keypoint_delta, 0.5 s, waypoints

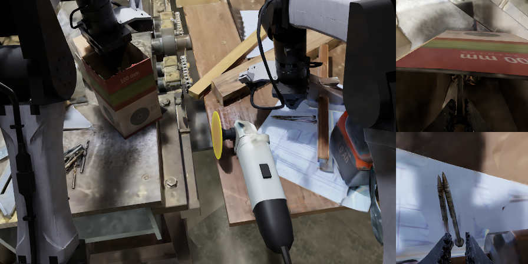R 179 518 509, 20 98 7, 26 -12 96, 15. L -202 427 562, 0 100 9, 64 6 -76, 10. Camera 567, -4 77 64, 100 6 0

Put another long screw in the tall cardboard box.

R507504494509498494503502486 L503535492494498480507503464
